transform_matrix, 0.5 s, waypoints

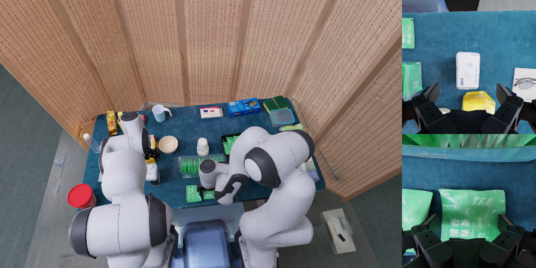R 245 -23 18, 0 -6 -100, 12 -99 6, 85. L 326 301 212, -12 0 -99, -10 100 1, 85. Camera -152 1 1215, 54 3 -84, 2 -100 -2
right matrix: 0.993 0.118 0.005 0.245 0.118 -0.991 -0.059 -0.023 -0.002 0.059 -0.998 0.018; gripper: 0.085
left matrix: -0.988 -0.097 -0.119 0.326 -0.097 0.995 -0.004 0.301 0.119 0.008 -0.993 0.212; gripper: 0.085

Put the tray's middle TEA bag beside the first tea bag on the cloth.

right matrix: 0.992 0.130 0.004 0.245 0.130 -0.990 -0.053 -0.023 -0.003 0.053 -0.999 0.067
left matrix: -0.988 -0.097 -0.119 0.326 -0.097 0.995 -0.003 0.301 0.119 0.008 -0.993 0.213
